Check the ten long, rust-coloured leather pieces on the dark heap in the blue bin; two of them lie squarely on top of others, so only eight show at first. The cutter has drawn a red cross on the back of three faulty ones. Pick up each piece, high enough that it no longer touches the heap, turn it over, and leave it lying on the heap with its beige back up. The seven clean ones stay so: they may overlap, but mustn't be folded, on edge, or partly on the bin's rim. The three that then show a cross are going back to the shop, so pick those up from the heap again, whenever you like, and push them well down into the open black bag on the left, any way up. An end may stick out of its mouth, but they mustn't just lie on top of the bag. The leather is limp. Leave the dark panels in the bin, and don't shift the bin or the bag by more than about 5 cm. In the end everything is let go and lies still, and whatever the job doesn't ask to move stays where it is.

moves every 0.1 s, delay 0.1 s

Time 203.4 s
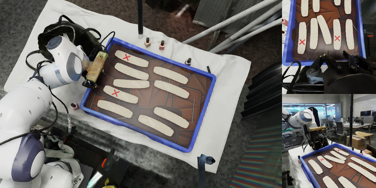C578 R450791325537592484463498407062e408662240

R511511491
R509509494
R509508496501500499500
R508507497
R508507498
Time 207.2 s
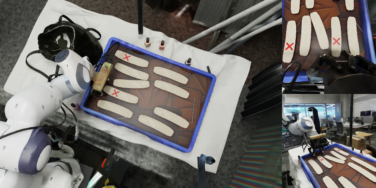C578 R455804319539591484463499407062e412664246

R500501501
R500501501501500500463
R500501501501500500463
R500501501500500500467
R500500500500500500476
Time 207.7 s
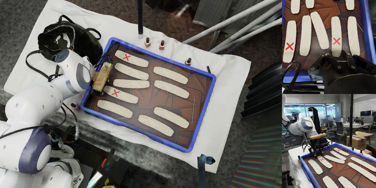C578 R455804319539591484463500407046e412664246

R500502499500500500484
R500502499500500500484
R500502499500500500484
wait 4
R498488499501500503490
R497475500502500505490
R494452501503500509490
R491431502504499512490
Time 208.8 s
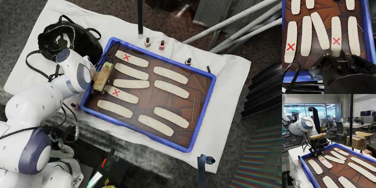C578 R455803320538591485462500407042e411663244

R488414501505498513490
R489429497503498509490
R486429495503498510490
R481430494502498511490
R477425497503498513490
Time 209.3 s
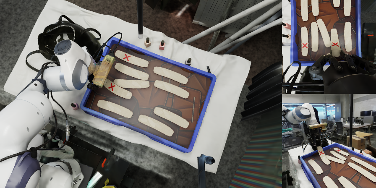C578 R454782323527596491461502408042e407659230

R476425500503497513490
R474428500503497512490
R474440499502497511490
R474451499501497510490
R477464498500497508490
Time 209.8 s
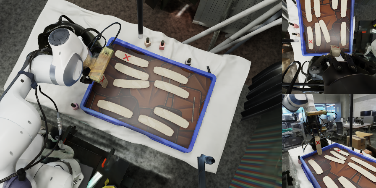C578 R449759324517598495460502408042e404658219

R480473498500496507490
R483481497500496506490
R485486495499496505490
R486488494499497505490
R486489494499497505490
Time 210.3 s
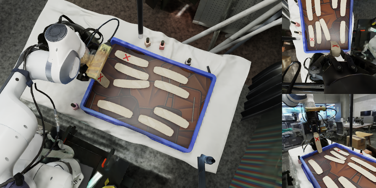C578 R447754325514599496460502408042e404658217

R486488495499497505490
R486488495499497504490
R489489496500497503490
R493492497500498502490
R496496498
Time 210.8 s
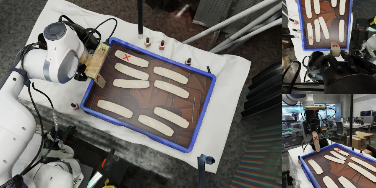C578 R444752324511599496462500407042e404658215

hold
R501502500
R501503500
R501503500
R501503501
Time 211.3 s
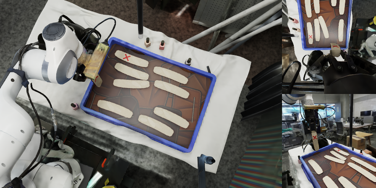C578 R444750324510599496463500407042e403658214

R500503501
R500503501
R500503501
R501502501
hold
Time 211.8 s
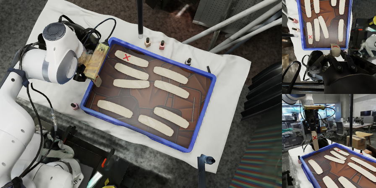C578 R444751324510599496463499407042e403658214

hold
R493489511501500501490
R485479521502500503490
R474466536503500505490
R467457546502500506490
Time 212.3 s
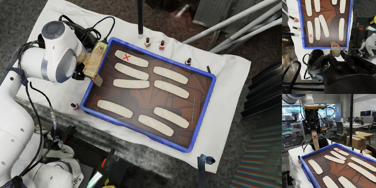C578 R442749326508600497463500407042e404658216

R466460548501501506490
R468467547500501505490
R471475545500502504490
R481484533499502503490
R480489533499503502490
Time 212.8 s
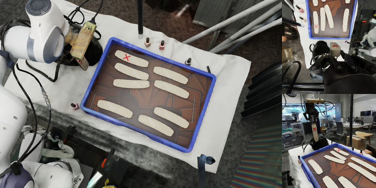C578 R430736341502600501465502406042e404658223

R478491535499503501490
R473491539499503501490
R478492532
R477494534
R477496536
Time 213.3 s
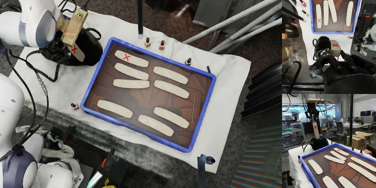C578 R421734352501600501465501406042e405659232

R473496540
R478496533
R477497535
R477496537
R474496541
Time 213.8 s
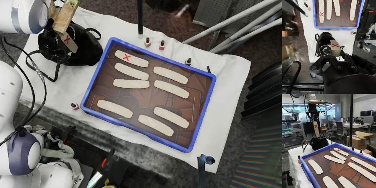C578 R413734363500600501465501406042e405662243

R479496533
R479498535
R479499537
R476500541
R482499533
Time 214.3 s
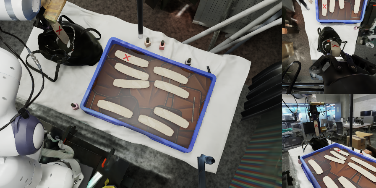C578 R403735374498600501465500406042e404667254

R487512529
R491523526499502498490
R492532524499502498490
R495539520500502498490
R498543516501502498490
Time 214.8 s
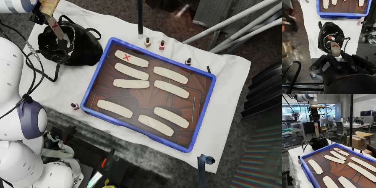C578 R397741382498600499465498406042e403672263

R501545511502502497490
R503532506502502497490
R503533502502502497490
R503534501502502498490
R503540500502502498490
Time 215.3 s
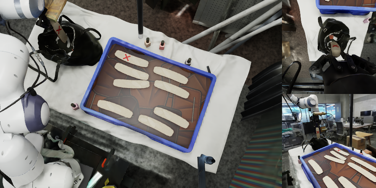C578 R396758386498600498465498406042e403676268

R503532500501502498490
R504535500501502498490
R504537501502502498490
R505542501502502498490
R505533500502502498490
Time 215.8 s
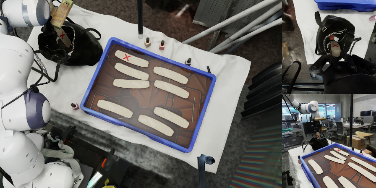C578 R395772385498600498464498407042e403678270

R509531498502502498490
R512526498502502498490
R514524497502502498490
R514520498502501498490
R513517498502501498490
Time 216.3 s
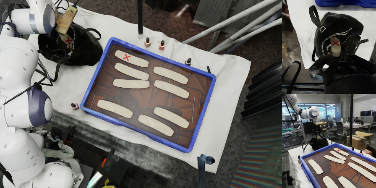C578 R397784385498600498464498407042e404680272

R512514499
R511511499
R511510500
R510509500
R509506501
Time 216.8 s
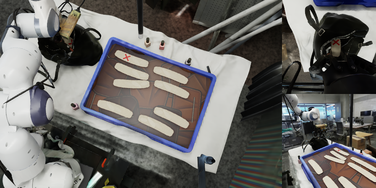C578 R399789384498600498463498407042e404681273

R509506501
R509506500
R509506501
R509504501
R508502501
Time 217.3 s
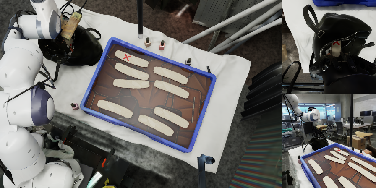C578 R400792383498600498462498407042e405681273

R507501502
R506500502
R506500502
R505500502
R503499501
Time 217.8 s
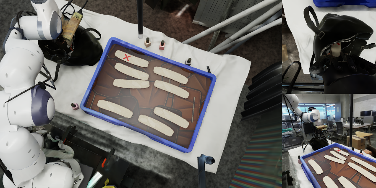C578 R401793383499600499463499407041e405681273

hold
R499498499
R498499498
R499499498
R499499498
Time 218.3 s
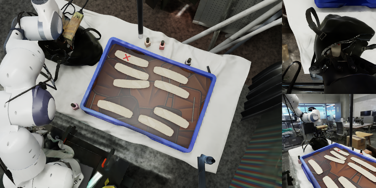C578 R402793384500600500463500407041e405681273

R500498498
R500498498
R500498498
R500499498
R500499498
R500499498
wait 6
R499500500499500500517
R499500500499500500517
R500500500499500500517
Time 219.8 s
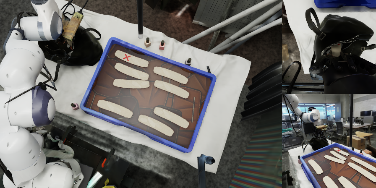C578 R402792383500600500463500407046e405681273

R500500500500500500509
hold
hold
hold
hold
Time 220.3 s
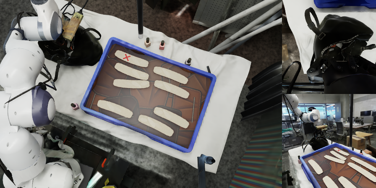C578 R402792383500600500463500407059e405680273

hold
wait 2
R500485501
R500470501
R505452499
R510439497
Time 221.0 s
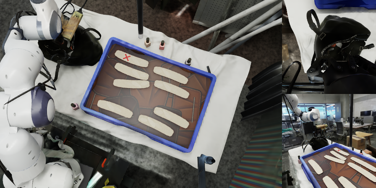C578 R402789383500600500463500407059e406679271

R522448492
R533462489499500500500
R536478487
R541491487498500499500
R543498487
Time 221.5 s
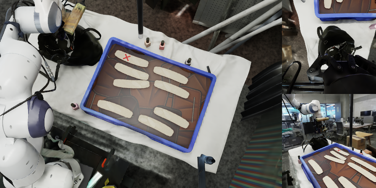C578 R412771381501600500462501407059e407674265

R542500488498499498500
R544500488498499497500
R545500488498499495500
R544499488498499495500
R544504487497498494500
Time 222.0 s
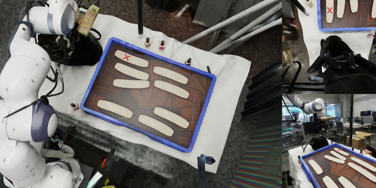C578 R427771378504600499462500408059e410673264

R545509487496498494500
R542512488496499493500
R538522490497499493500
R534531493497499493500
R531537496497498493500
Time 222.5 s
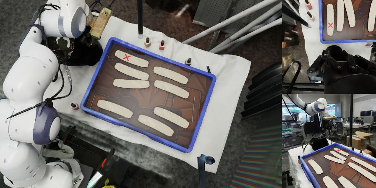C578 R443772373512599495462500408059e413673263

R531542499498498493500
R533544501499499494500
R532543501499499494500
R531538501500500495500
R528532502500500496500
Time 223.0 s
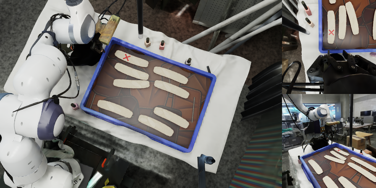C578 R455786369520598490463498407059e415677267

R524527503501500497500
R519521504
R516518504
R514516504
R513514504
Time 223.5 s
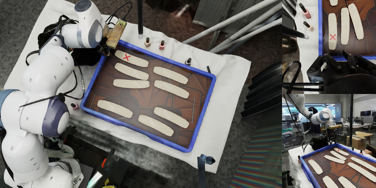C578 R462793368522597489462498408059e417680270

R512514505501499498500
R511513505
R511514505
R511514505
R510512505
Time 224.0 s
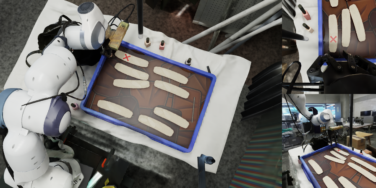C578 R465795367523597489461498408059e418680271

R508510506
R506509506
R505507507
R504507507
R504507507
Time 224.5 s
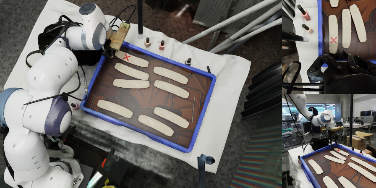C578 R466796367523597489461499408059e419681271

R504507506
R503505504
R502502503
R501500503
R500498503
